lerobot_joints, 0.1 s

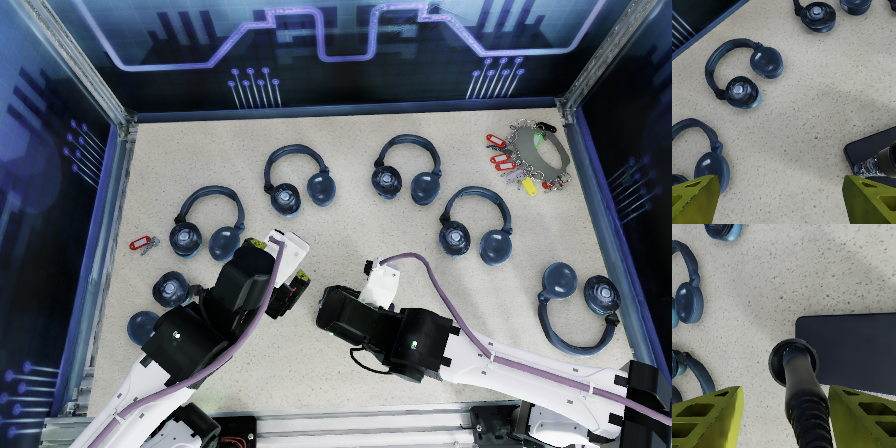R joints 66 90 72 -41 20 83, 213 26 165, 51 30 -81, -25 -85 -47, 44. L joints -38 62 60 -42 -12 8, 270 137 235, 68 -27 -69, -56 -79 -25, 68. Camera 38 42 917, 40 0 -92, -4 -100 -1
{"right_j1.pos": 66.2, "right_j2.pos": 90.0, "right_j3.pos": 72.0, "right_j4.pos": -41.5, "right_j5.pos": 20.4, "right_j6.pos": 83.2, "right_grip.pos": 48, "left_j1.pos": -38.1, "left_j2.pos": 62.2, "left_j3.pos": 60.2, "left_j4.pos": -42.0, "left_j5.pos": -11.9, "left_j6.pos": 8.2, "left_grip.pos": 73}

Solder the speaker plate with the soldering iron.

{"right_j1.pos": 65.0, "right_j2.pos": 91.2, "right_j3.pos": 71.2, "right_j4.pos": -40.3, "right_j5.pos": 20.7, "right_j6.pos": 82.0, "right_grip.pos": 48, "left_j1.pos": -38.1, "left_j2.pos": 62.2, "left_j3.pos": 60.2, "left_j4.pos": -41.9, "left_j5.pos": -11.9, "left_j6.pos": 8.2, "left_grip.pos": 74}
